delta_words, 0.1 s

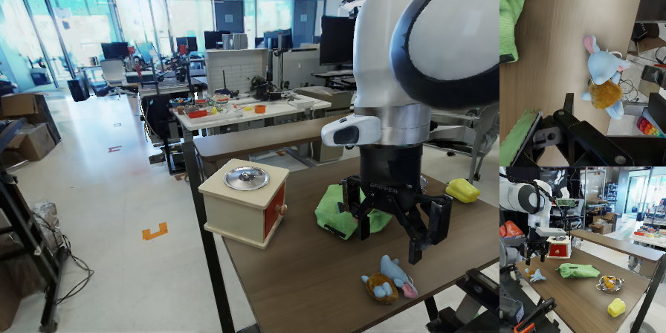R 204 289 278, 10 98 -19, 51 -22 -83, 76. Camera 370, -2 46 89, 100 3 0

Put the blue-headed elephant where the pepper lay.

R right 4 up 2 near 1 tipaway 1 tipright 1 open 1
